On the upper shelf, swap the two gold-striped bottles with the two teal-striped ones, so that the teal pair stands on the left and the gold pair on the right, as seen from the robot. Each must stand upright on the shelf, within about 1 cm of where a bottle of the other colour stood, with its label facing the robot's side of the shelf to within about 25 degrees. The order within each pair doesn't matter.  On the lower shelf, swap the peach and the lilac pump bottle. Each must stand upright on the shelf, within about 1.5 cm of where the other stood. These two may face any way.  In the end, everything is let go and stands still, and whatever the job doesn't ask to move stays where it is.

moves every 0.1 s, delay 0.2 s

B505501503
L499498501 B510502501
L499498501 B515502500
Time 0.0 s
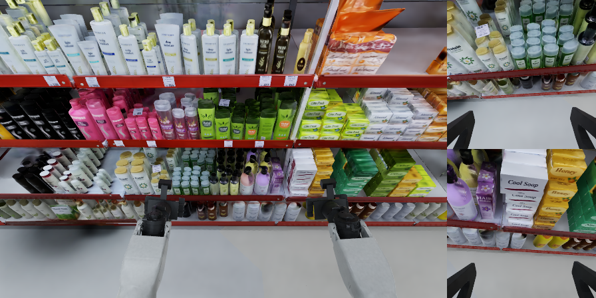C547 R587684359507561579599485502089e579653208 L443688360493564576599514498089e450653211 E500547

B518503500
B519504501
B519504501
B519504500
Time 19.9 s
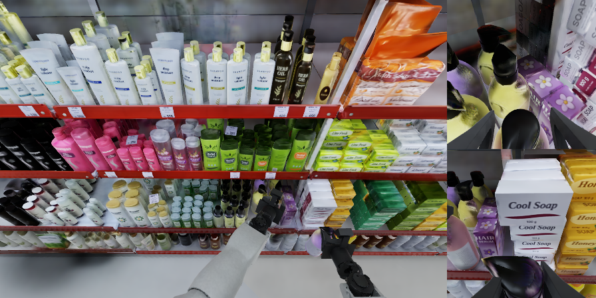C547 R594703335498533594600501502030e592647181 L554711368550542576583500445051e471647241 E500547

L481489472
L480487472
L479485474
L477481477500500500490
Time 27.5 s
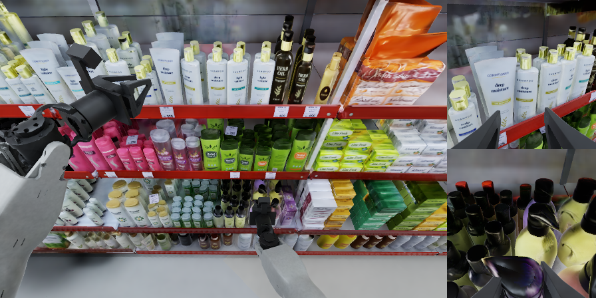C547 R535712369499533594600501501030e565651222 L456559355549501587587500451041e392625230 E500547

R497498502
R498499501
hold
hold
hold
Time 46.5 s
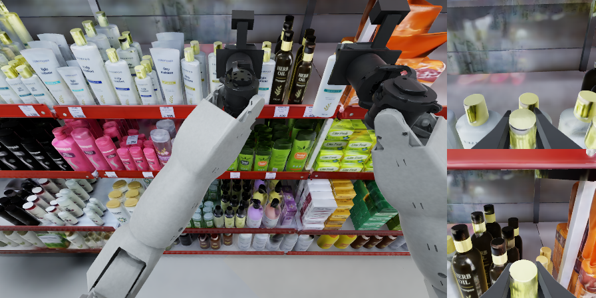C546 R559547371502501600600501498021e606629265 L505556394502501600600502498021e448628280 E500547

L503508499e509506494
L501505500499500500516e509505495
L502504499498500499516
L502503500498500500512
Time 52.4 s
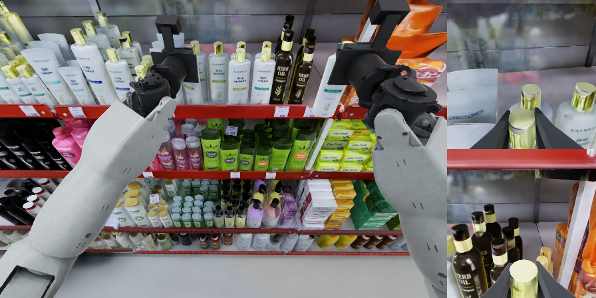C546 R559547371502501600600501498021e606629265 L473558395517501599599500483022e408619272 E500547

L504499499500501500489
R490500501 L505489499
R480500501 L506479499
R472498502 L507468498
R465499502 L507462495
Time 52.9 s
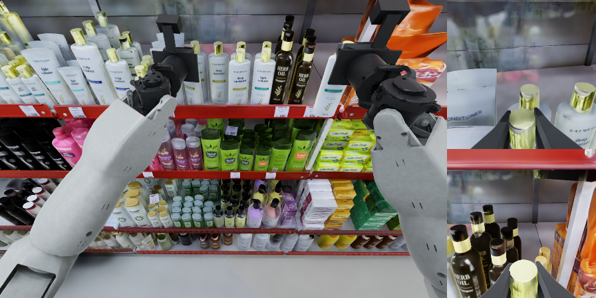C546 R558547372505500600600501495021e604629266 L474558396518504598598501482021e409618273 E500547

R468498502 L504468486
R469498502 L501478478e489493499
R470497503e460505509 L499490471e482496490
R469497503499500501490e455507507 L496497469
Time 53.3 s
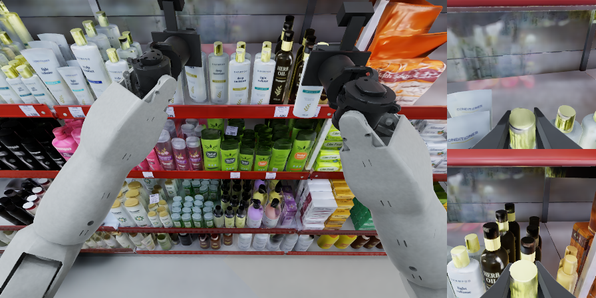C546 R544548372503501600600501497021e594630270 L477546391518502598598499482021e411616277 E500547

R465500502 L488497470
R464500501 L487500471
R465499502 L479501478500497500490e477498480
R468498502e457504500 L471501484500493500490e477496482
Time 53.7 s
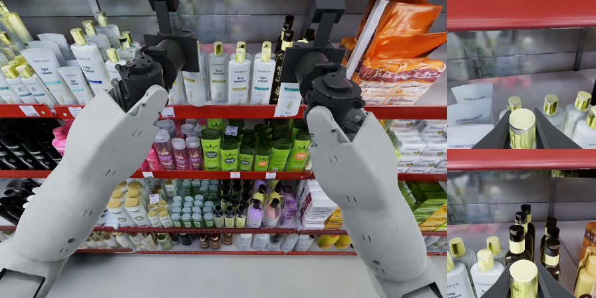C546 R532548373503502600600501497021e580632273 L475546380519502598598500481021e405616272 E500547

R470497502e451505497 L465498491501492501490
R464500501e451504495 L465496494502493501490
R461503501 L467499495501494501490
R463503502 L467500495500494500490
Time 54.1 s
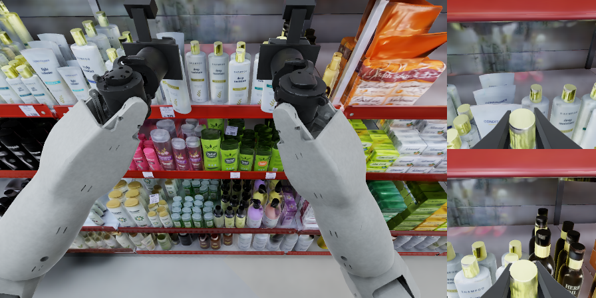C546 R523545374505500600600502495021e567632274 L464546376510502599599500490021e399616266 E500547

R467502502 L467499495500493500490
R468498502e463498496 L467498495501493501490
R468496502e460498494 L467499494501494501490
R463499500 L466499494501494501490
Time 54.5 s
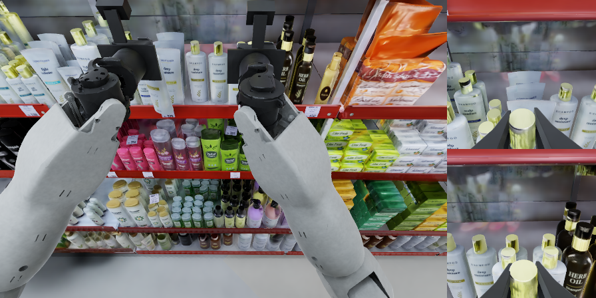C546 R510547375504501600600500496021e555632273 L451546375502502600600500498021e393615261 E500547

R463502501 L467499495500493501490
R466500501500499501490 L468499495500493501490
R468498502e470494496 L468499494500494500490
R468497501e468493495 L466499494501494501490
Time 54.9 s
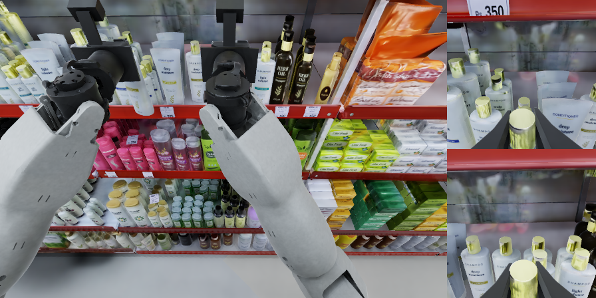C546 R496548375503502600600501497021e544630272 L439546374494502600600501506021e389614255 E500547

R463498499 L467499495501493501490
R476500500e488494502 L480500497500495501490e493498491
R477499500 L479499497500496501490
R486497500e496494506 L486497497e495498494
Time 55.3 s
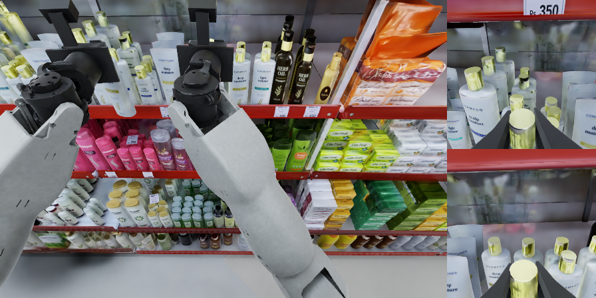C546 R485548376502502600600502497021e536628271 L428547372486502599599501514021e385613251 E500547

R484497505 L480496497501496501490
R486498504e498492509 L489500498e497499496
R479497505 L485498497501497500490
R482497514 L490497498
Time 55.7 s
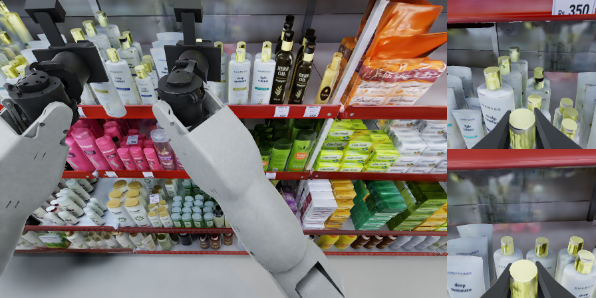C546 R481548377504502600600502496021e534626273 L423547372483503598599502517021e384613249 E500547

R486497524 L492496498
R491498529 L498497499
R497497530 L498497499
R498499528 L498497499
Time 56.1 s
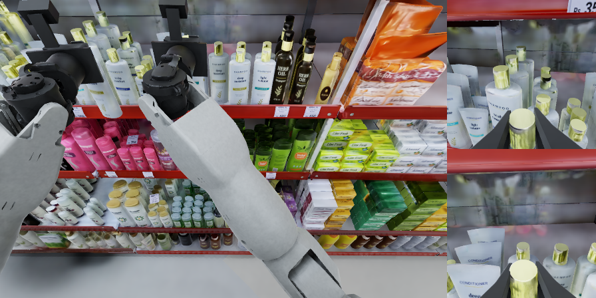C546 R476548385503501600600502497021e532622277 L420547372482503598598501518021e384613248 E500547

R497498524 L498497499
R497499515 L498497499
R497506507 L499497499
R496510502 L499498499
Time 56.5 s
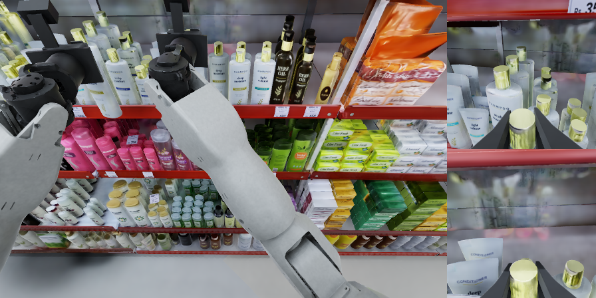C546 R476548394503502600600502497021e533618281 L420546372481502598598501519021e383613248 E500547

R496515502
R497512502
R496511500
R496509499
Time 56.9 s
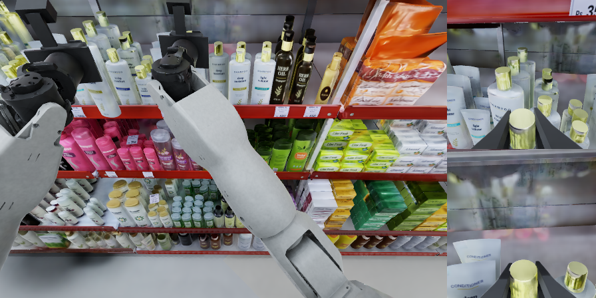C546 R476552395504502600600503496021e533619281 L420546371481502598598501519021e383613248 E500547

R496507499
R496508499
R496509499
R497508500
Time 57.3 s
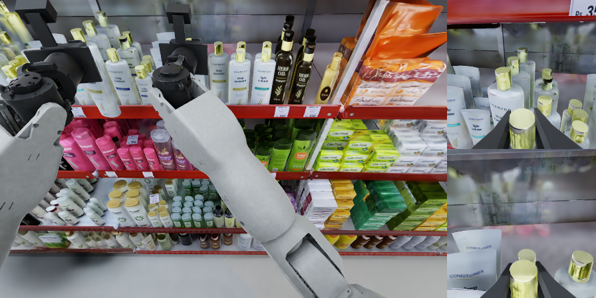C546 R475554395504501600600503496021e534620280 L420546371481502598598501519021e383613248 E500547

R497505500
R498502500
R498500499
R498500499
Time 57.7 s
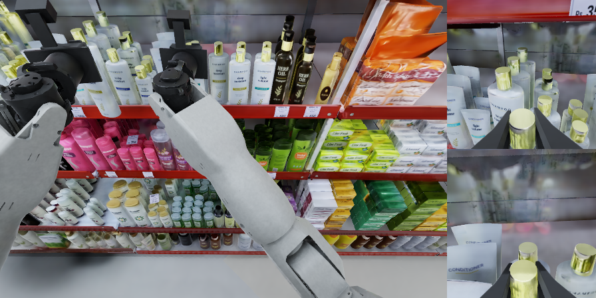C546 R475556395504502600600503496021e534621279 L420546371481502598598501519021e383613248 E500547

R498500499
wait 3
R500505499500500501490
R500510499
R500509499
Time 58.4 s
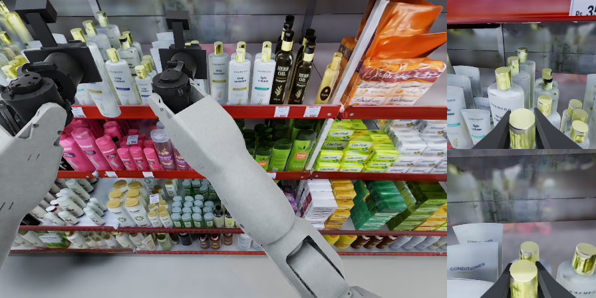C546 R475556395503501600600503497021e534621279 L420546371481502598598501519021e383613248 E500547

R501507500
R501502500499500501514
R500500500499500501510
R499500499500500500507
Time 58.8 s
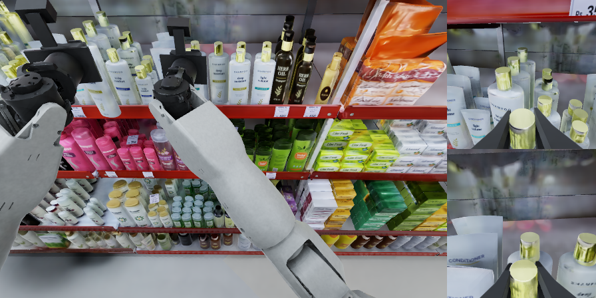C546 R474559394503501600600503497023e535622278 L420546371481502598598501519021e383613248 E500547

hold
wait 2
R500501491
R500500481
R501499472
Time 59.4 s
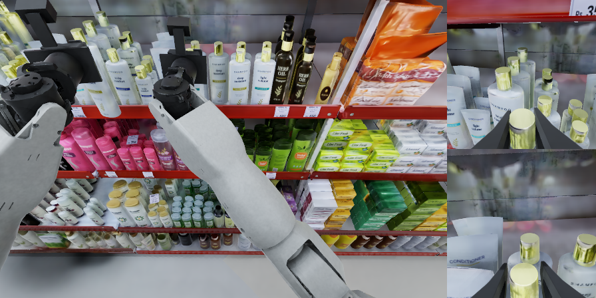C546 R475558394503501600600504497030e534623277 L420546371481502598598501519021e383613248 E500547

R499503469e493515477
R509503472499500500511e497516477
R514504475498499500511
R523502484499498500507
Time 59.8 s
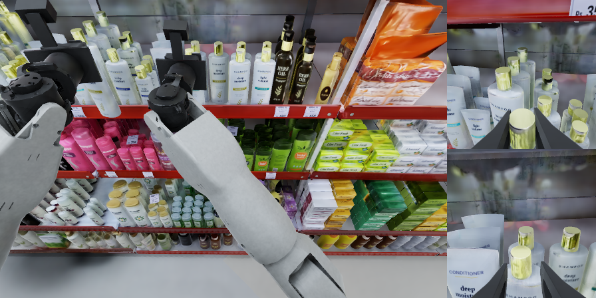C546 R475558382504500600600503496034e535627272 L420546371481502598598501519021e383613248 E500547

R530503493
R534504498500499499500e520512492
R533505498e520512491
R531505496500498499500
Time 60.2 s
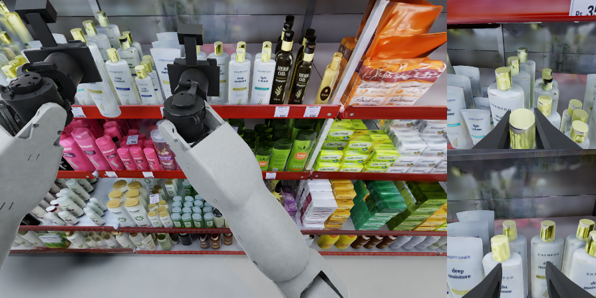C546 R485557378501501600600504499040e539632268 L420546371481502598598501519021e383613248 E500547

R531504496
R533504497499499499500
R533504497499499498500
R530503496
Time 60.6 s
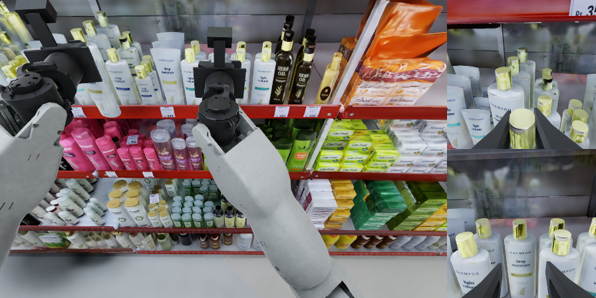C546 R497558377499500600600503501040e548635266 L420546371481502598598501519021e383613248 E500547

R531503497500498499500
R532504497
R532504496
R531504497500498498500
